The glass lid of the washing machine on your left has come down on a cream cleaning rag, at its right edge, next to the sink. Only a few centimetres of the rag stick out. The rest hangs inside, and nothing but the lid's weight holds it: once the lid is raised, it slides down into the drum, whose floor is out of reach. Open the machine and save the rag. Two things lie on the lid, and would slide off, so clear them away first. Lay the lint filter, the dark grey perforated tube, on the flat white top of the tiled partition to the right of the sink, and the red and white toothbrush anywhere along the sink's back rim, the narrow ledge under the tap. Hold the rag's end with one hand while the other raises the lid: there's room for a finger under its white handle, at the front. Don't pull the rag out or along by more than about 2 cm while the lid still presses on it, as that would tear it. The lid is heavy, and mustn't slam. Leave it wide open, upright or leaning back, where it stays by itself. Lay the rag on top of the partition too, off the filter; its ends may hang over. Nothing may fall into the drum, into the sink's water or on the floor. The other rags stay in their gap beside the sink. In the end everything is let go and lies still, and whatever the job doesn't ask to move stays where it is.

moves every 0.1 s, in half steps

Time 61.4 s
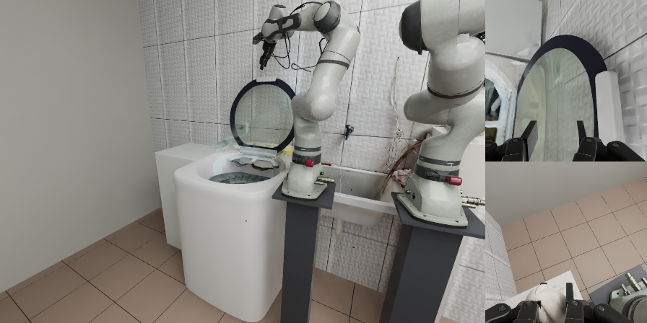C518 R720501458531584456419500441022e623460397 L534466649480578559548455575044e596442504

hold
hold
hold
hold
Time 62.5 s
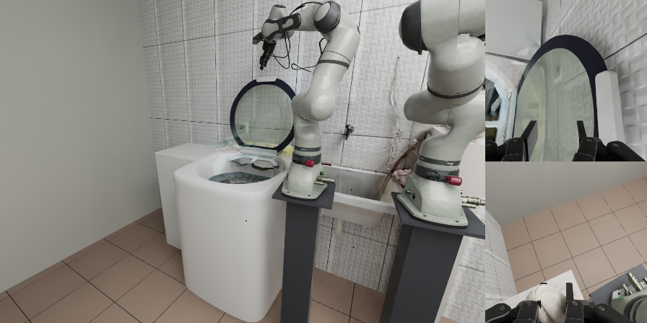C518 R720504458531584456419499441022e623459397 L534466649480578559548455575044e596442504

R512538513
R517542520
R520544530
R521538535
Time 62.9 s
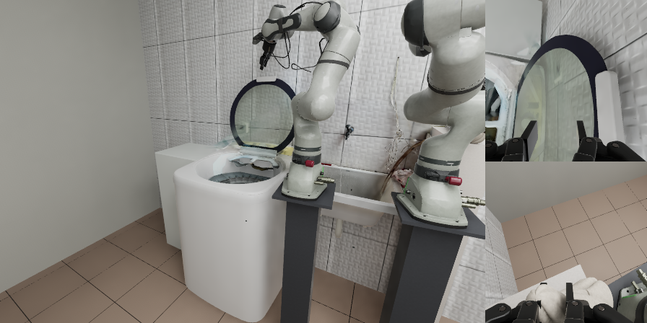C518 R724512463532584456419500441022e626456400 L534466649480578559548455575044e596442504

R520536537497502500490
R523538538
R523540538494500502490
R522538536492500503490
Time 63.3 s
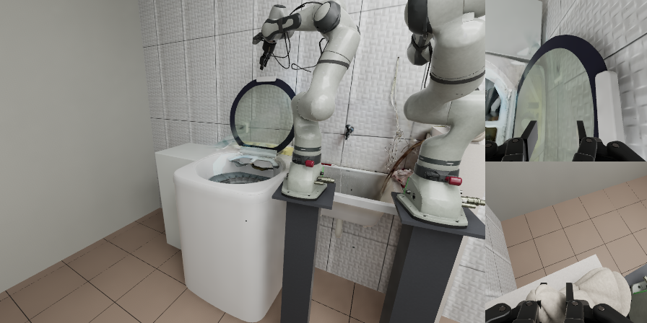C518 R728520470531583454419497441022e632448408 L534466649480578559548455575044e596442504

R519538536489502506490
R521540535489502506490
R520540530489502506490
R516536525491500504490
